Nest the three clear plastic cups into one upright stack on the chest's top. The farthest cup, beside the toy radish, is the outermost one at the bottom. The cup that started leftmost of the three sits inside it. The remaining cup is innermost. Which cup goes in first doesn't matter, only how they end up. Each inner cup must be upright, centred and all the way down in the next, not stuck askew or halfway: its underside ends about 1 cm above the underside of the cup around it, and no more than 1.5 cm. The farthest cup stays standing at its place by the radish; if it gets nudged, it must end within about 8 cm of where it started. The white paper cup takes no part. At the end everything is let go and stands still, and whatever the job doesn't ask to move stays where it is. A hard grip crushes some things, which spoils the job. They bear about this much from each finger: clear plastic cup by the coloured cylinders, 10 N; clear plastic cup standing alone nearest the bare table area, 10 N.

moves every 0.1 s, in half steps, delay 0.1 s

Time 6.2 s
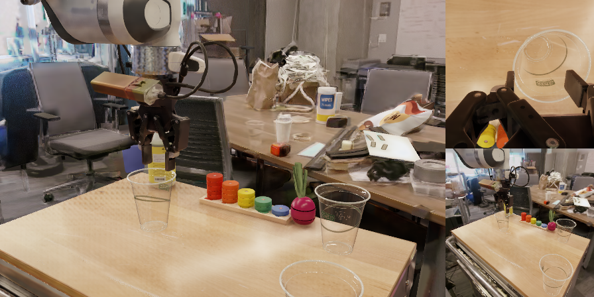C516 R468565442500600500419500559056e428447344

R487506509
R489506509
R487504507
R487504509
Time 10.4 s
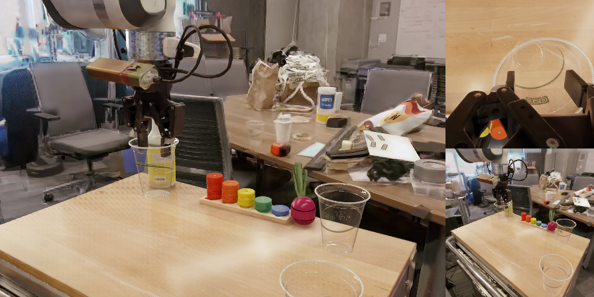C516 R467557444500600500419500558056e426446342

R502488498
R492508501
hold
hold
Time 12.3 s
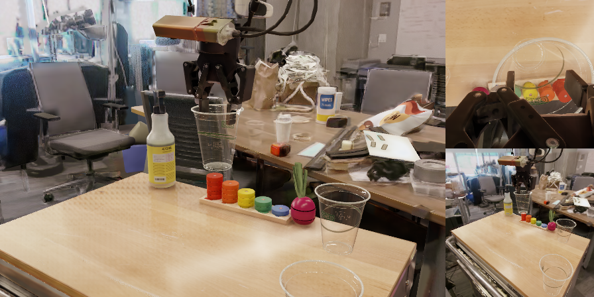C516 R496541437500600501419499558056e433447340

R576496482
R546498489
R535498494
R549498489
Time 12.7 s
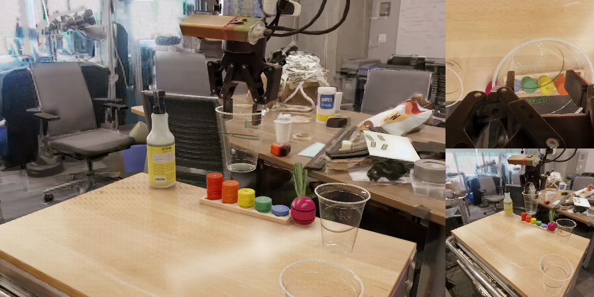C516 R507541434500600500419499558056e436449341

R577500480498502500500
R545502491
R537502496
R549500489
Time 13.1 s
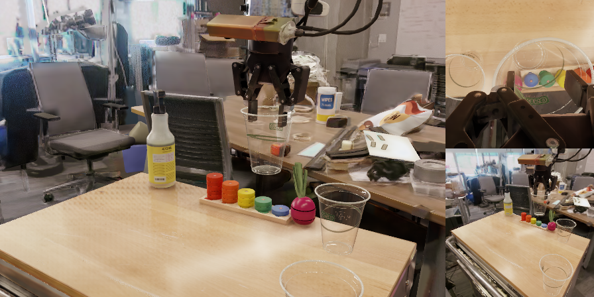C516 R518541432500600500419500559056e441452344

R577504478
R545504491
R537502496
R549500491
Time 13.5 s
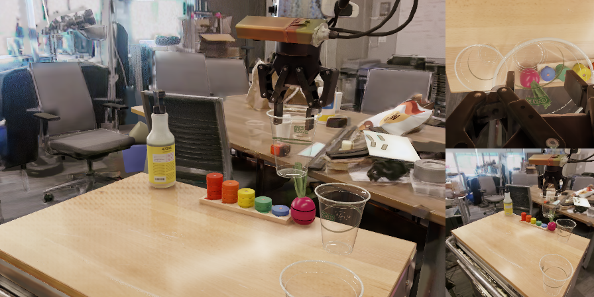C516 R529542429500600500419500559056e447456345

R570504482
R547506491
R528502497
R529500495
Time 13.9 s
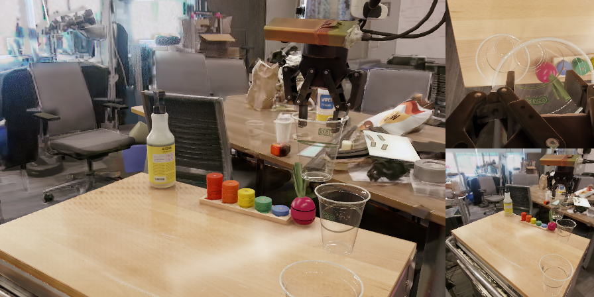C516 R539542426500600500419500559056e452461347

R535504490
R529504493
R518502498
R514500498
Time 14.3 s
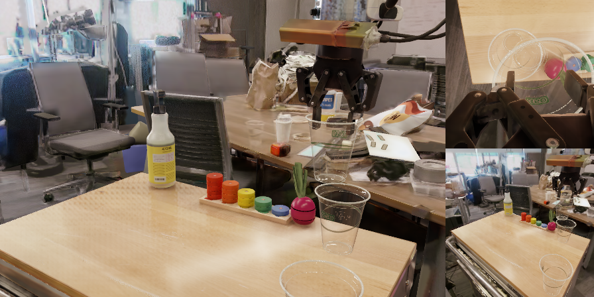C516 R545543425500600500419500559056e455464348

R514502498
R514502498
R516502498
R517502496
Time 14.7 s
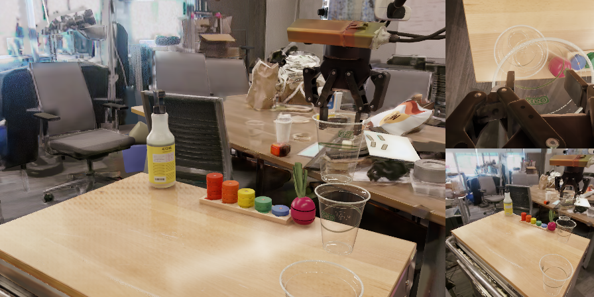C516 R548543424500600500419500559056e456466349

R508502499
R502500500
hold
hold
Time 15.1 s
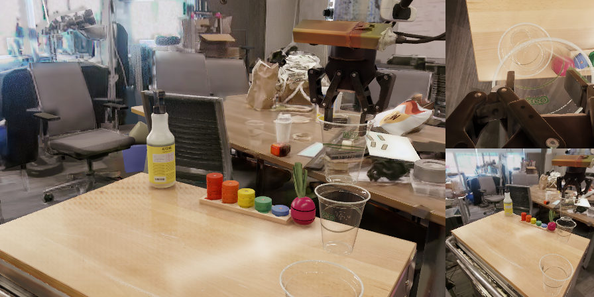C516 R549543424500600500419500559056e458467349

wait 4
R502526498
R504550496
R506570499
R504572500
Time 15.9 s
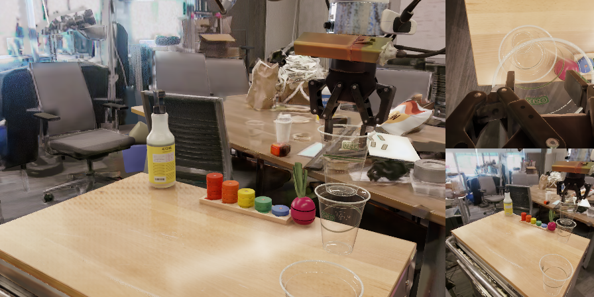C516 R550550423499600499419500559056e458468349

R500542500
R498540500
R498540502
R500550502
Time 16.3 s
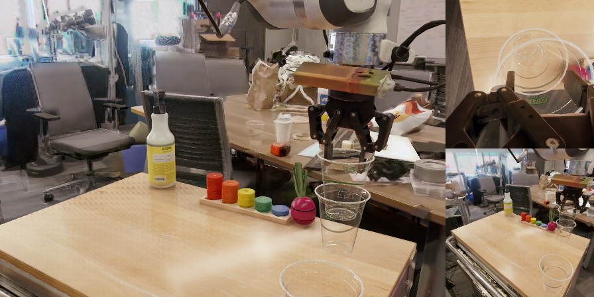C516 R550560423499600499419500559056e459470350

R502530502
R500516500
R498516500
R498526500
